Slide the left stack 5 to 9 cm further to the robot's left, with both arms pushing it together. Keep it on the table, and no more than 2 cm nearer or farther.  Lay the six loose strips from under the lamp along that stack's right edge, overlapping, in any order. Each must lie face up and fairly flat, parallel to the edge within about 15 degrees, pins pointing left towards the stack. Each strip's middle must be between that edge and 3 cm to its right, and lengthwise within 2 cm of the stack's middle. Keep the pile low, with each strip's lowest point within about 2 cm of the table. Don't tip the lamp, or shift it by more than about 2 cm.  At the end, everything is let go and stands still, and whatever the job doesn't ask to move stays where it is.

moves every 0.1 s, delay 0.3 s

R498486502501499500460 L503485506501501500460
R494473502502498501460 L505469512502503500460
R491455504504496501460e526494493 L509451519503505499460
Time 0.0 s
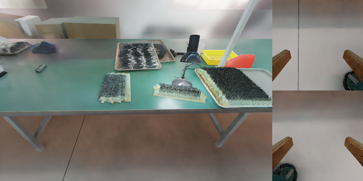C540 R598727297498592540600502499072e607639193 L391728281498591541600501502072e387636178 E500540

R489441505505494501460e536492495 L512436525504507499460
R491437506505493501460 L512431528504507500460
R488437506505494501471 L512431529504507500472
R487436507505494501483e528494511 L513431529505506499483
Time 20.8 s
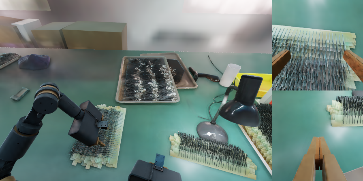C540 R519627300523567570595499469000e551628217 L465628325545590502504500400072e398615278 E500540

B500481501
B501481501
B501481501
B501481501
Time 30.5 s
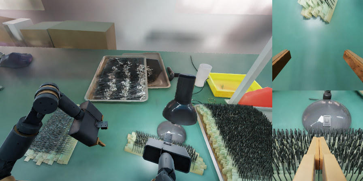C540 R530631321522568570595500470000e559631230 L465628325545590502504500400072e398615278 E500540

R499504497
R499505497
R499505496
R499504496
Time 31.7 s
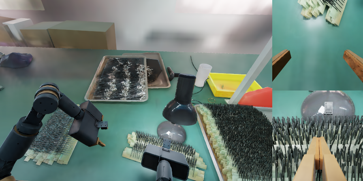C540 R528636318522568570595500470000e560632226 L465628325545590502504500400072e398615278 E500540

R499504496
R499505496
R498505496
R498505496
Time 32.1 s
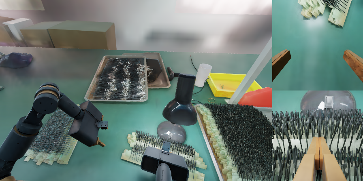C540 R528637316522568570595500470000e561633224 L465628325545590502504500400072e398615278 E500540

R499504496
R499504496
R499504496
R499504497
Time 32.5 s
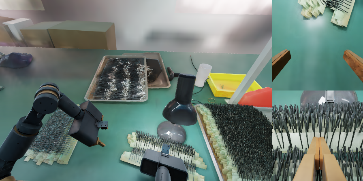C540 R527639315522568570595500470000e561633222 L465628325545590502504500400072e398615278 E500540

R499503497
R499502497
R499502497496500501500
R499502497492500502500
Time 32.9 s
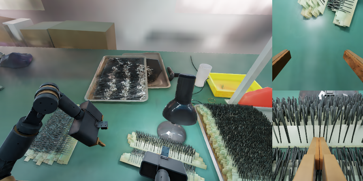C540 R527641313522568570595500470000e561633221 L465628325545590502504500400072e398615278 E500540

R499502497491500502500
R498501497492500503500
R499501497492500503500
R499501497493500502500
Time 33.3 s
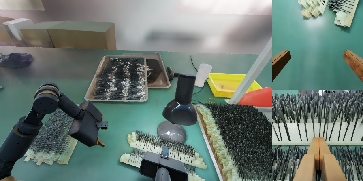C540 R527641312521573566595500470000e559632222 L465628325545590502504500400072e398615278 E500540

R498501496495500502500
R498501496495500502500
R498501495495500501500
R498501495495500501500
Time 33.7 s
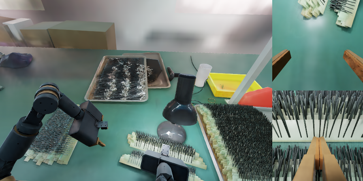C540 R527641311518580558596500471000e555630224 L465628325545590502504500400072e398615278 E500540

R499498498495500501500
R500495500495500501500
R500490501494500502500
R500485503492500503500
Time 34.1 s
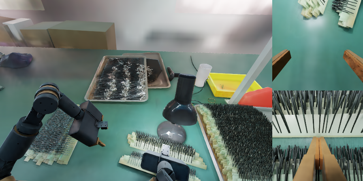C540 R526641310517584551595499470000e552628225 L465628325545590502504500400072e398615278 E500540

R499481501492500503500
R499478498492500503500
R498486499496500502500
R498496501
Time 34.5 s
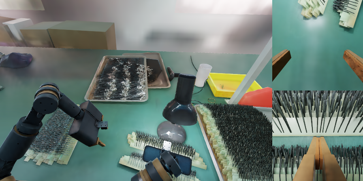C540 R527637309514590541595498470000e548624231 L465628325545590502504500400072e398615278 E500540

hold
hold
hold
R508497494502499500500 L511501494501504505500
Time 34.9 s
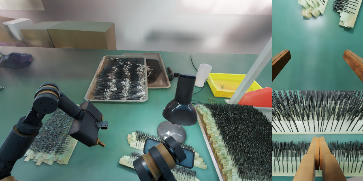C540 R526632309512592536595499470000e545621235 L465628325545590502504500400072e399614279 E500540

R516495487504498499500 L522502487501507509500
R526492480506497498500 L536501479502512514500
R535490474507495498500 L547501472503517519500
R539492475507495498500 L552501472502516518500e568479501
R541492478508496499500 L553501473502514516500e573482491
R543493480507496499500 L557503474501510510500
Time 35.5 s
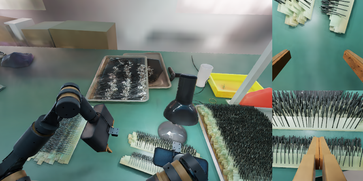C540 R535629302512589543597499474000e550626230 L477629318528596498489501401072e409609282 E500540

R544495482506496499500 L559505477501506505500
R545495483506495499500 L557506480500503503500e552488477
R545495483505495499500 L556507482e552489471
R535497487504497499500e542510502 L546506482
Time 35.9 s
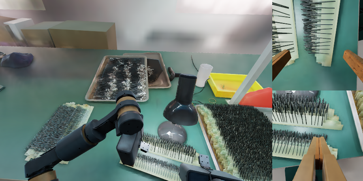C540 R553625293510584554598500481000e563634224 L500630307508600497471500404072e436600280 E500540

R525498491504498499500e539508506 L533504487
R513498497502498499500 L516501494
R503500499 L503499498e507502492
Le504504493
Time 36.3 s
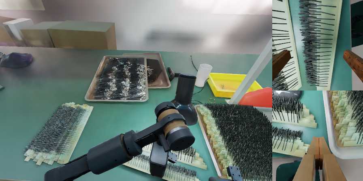C540 R569624286508580560599500487000e578639221 L521632300506600497470499405072e453594272 E500540

hold
hold
hold
hold
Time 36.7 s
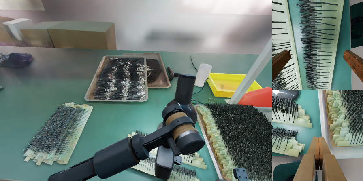C540 R572623286508579561599499488000e583639222 L524633300506600498470500405072e456594269 E500540

hold
L497507499
L494513498501499499500
L495516498e499518487
L496517498e503515485
L500512499
L502506504
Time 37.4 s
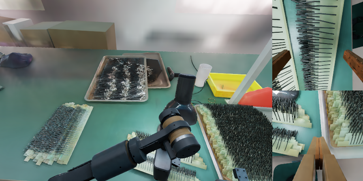C540 R572623286508579561599499488000e583639222 L522636299507600499470501404072e455597268 E500540

L500503503
Le503500496
Le503500496
hold
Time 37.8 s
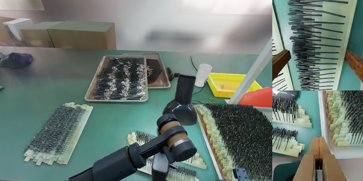C540 R572623286508579561599499488000e583639222 L522641300507600498471500404072e455600265 E500540

hold
hold
L500501500
L500502500
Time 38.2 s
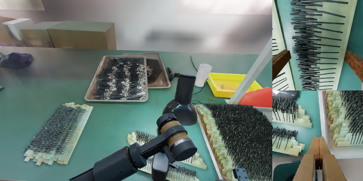C540 R572623286508579561599499488000e583639222 L522641300507600499471501404072e456600264 E500540

L500502500
L500502500
Le505501493
L500502500e505502492
L501503499
L500503500
L500503500
hold
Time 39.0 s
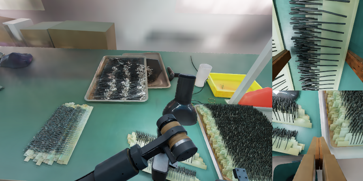C540 R572623286508579561599499488000e583639222 L522641300507600499471501404072e457601263 E500540

L500502500
L500502500
L500502500
L500503500
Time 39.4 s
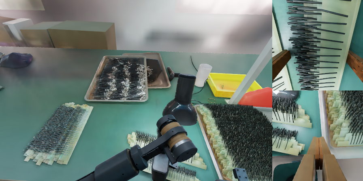C540 R572623286508579561599499488000e583639222 L522642300507600499471501404072e457601263 E500540

L499502500
L499502499e503501495
L500503500e504501495
L500500500
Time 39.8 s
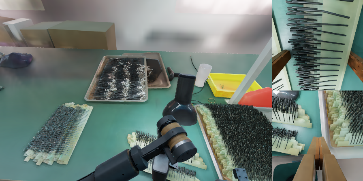C540 R572623286508579561599499488000e583639222 L522643300507600499471501404072e457601262 E500540

L500500500
hold
L500500500
L499499500
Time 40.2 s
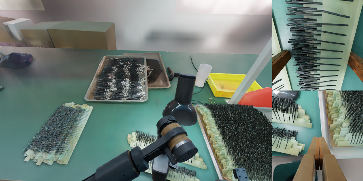C540 R572623286508579561599499488000e583639222 L522643300507600499470501405072e458601261 E500540

L499498500
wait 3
L500501500
L500502499
L500501499500500500495
L500501500500500500495
L500501500500500500489
L500501500500500500489
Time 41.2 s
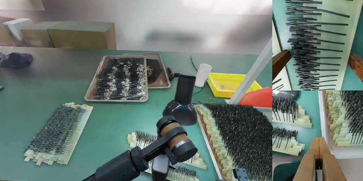C540 R572623286508579561599499488000e583639222 L522643300507600499470501405072e458601261 E500540

L500500500500500500489
L500500500500500500489
L500501500500500500489
L500500500500500500489
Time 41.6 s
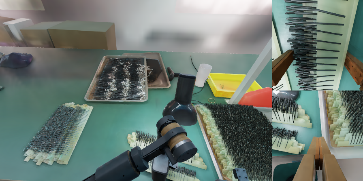C540 R572623286508579561599499488000e583639222 L522643300507600499470501404059e458601261 E500540

L500500500500500500489
L500501500500500500489
L500500500500500500495
L500500500500500500495
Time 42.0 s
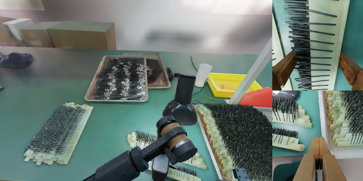C540 R572623286508579561599499488000e583639222 L522643300507600499471501404049e458601261 E500540

L500500500500500500495
L500500500500500500505
hold
hold
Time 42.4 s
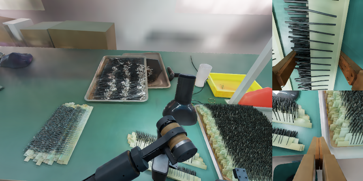C540 R572623286508579561599499488000e583639222 L522643300507600499471501404048e458601261 E500540

L499499500
L499497500
L499497500
L498497500
L492498502
L487499505
L480496507
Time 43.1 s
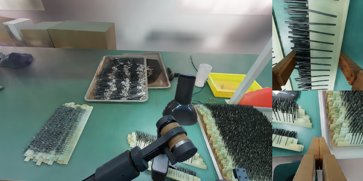C540 R572623286508579561599499488000e583639222 L522642300507600499471501404048e458602261 E500540

L475493508
L465484511500498500500
L456475514500496500500
L454477516501490499500
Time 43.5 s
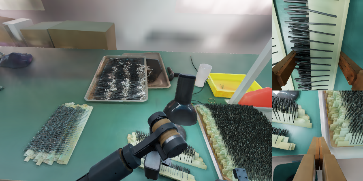C540 R572623286508579561599499488000e583639222 L515640302507600499470501404048e454604262 E500540

L454482517501485499500
L460489516500482499500
L465494515500479499500
L471498514501477499500
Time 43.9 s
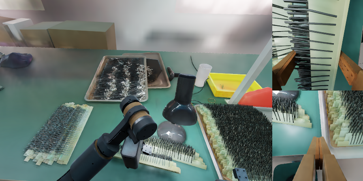C540 R572623286508579561599499488000e583639222 L496631308507600500481501402048e448607265 E500540

L476499514501475498500
L477500513500475499500
L477501513500476499500
L477501514501476499500
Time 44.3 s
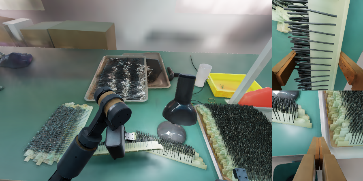C540 R572623286508579561599499488000e583639222 L482629315508600504515502401048e444610266 E500540

L478501515501475499500
L479503517500475498500
L479504519500476499500
L478504521501476499500
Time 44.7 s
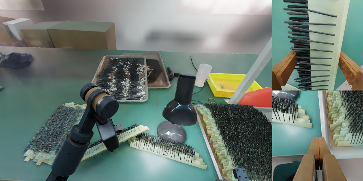C540 R572623286508579561599499488000e583639222 L472629321508599507551502414048e442611266 E500540

L479504522501476499500
L479504522500475499500
L478504521500475499500
L478504521501476499500
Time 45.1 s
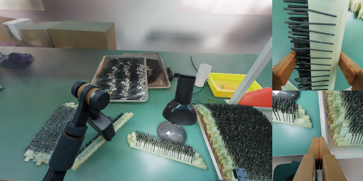C540 R572623286508579561599499488000e583639222 L462631330507599511580501440048e441611267 E500540

L479504522501476499500
L484503517500481499500
L488502512500487499500
L493501506500493500500
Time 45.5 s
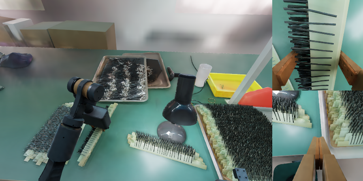C540 R572623286508579561599499488000e583639222 L453633340503599513597500474048e440609269 E500540

L498500501
hold
hold
L494501500499500500500
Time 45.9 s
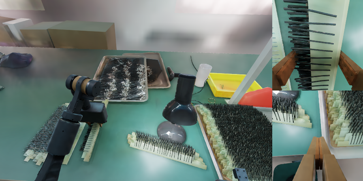C540 R572623286508579561599499488000e583639222 L449634344502599514600499491048e439607271 E500540

L489503500
L482505499497501500500
L476506498496501500500
L475507499497501500500
L478509499496501500500
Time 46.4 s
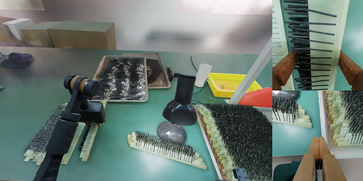C540 R572623286508579561599499488000e583639222 L446635344502599512600499491048e438607272 E500540

L486510500
L493509500
L497506499
L499502499
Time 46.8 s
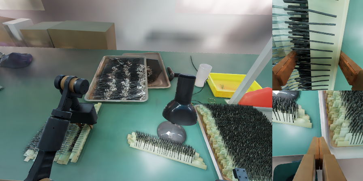C540 R572623286508579561599499488000e583639222 L436638344502600507599499490048e432609274 E500540

hold
hold
L500501500
L500502500
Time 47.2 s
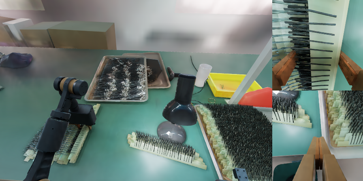C540 R572623286508579561599499488000e583639222 L435640344502600507599499490048e431609274 E500540

L500503500
L500503500
L500502499
L500502500
L500503500
L500503500
L500502500
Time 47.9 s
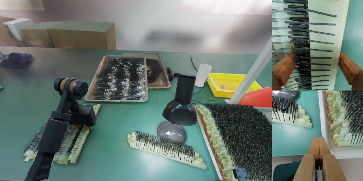C540 R572623286508579561599499488000e583639222 L435640344502600507599499490048e431610273 E500540

L500500500
hold
L500500499
L500499499
hold
L500500500500500500514
L500500500500500500510
hold
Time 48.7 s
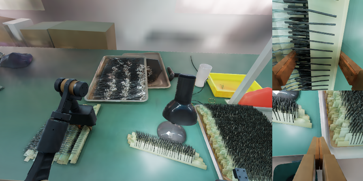C540 R572623286508579561599499488000e583639222 L435641344502600507599499490048e431610273 E500540

hold
hold
hold
L500494500
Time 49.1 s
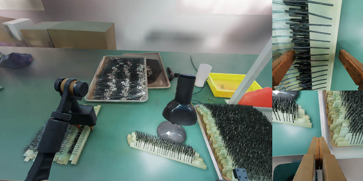C540 R572623286508579561599499488000e583639222 L436640344502600507599498489059e431610273 E500540

L500489500
L500482498505500500500
L500476496511500499500
L500476494513500499500
L500478493513500499500
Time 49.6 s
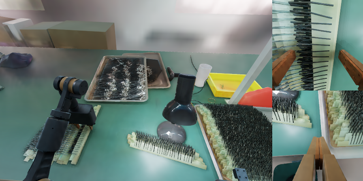C540 R572623286508579561599499488000e583639222 L435637343502600508599499490059e432610273 E500540

L501489495507500499500
L501499498
hold
hold
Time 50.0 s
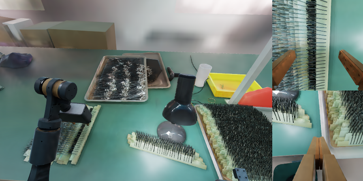C540 R572623286508579561599499488000e583639222 L434627341503597526599500490059e433613269 E500540

hold
hold
hold
hold
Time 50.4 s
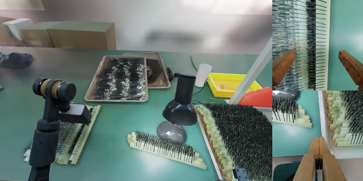C540 R572623286508579561599499488000e583639222 L434627341503596526599500490059e433614269 E500540

hold
hold
hold
hold
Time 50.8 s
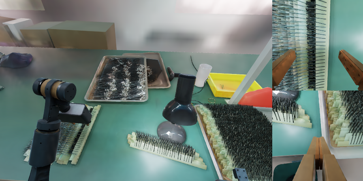C540 R572623286508579561599499488000e583639222 L434627341503596526599500490059e433614269 E500540

hold
hold
hold
hold
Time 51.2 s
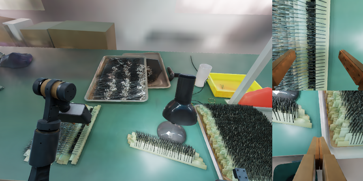C540 R572623286508579561599499488000e583639222 L434627341503596526599500490059e433614269 E500540

done
